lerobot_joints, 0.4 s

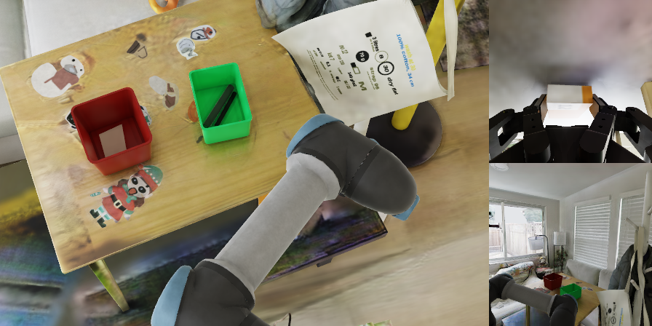R joints -230 12 55 -116 -60 32, 522 -219 24, 2 76 -65, -100 5 3, 51. Camera -111 68 1744, 40 -10 -91, -25 -97 0
{"j1.pos": -230.0, "j2.pos": 12.2, "j3.pos": 54.9, "j4.pos": -115.5, "j5.pos": -59.7, "j6.pos": 32.3, "grip.pos": 60}

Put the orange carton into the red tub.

{"j1.pos": -234.6, "j2.pos": 5.7, "j3.pos": 61.5, "j4.pos": -114.7, "j5.pos": -57.7, "j6.pos": 32.2, "grip.pos": 36}
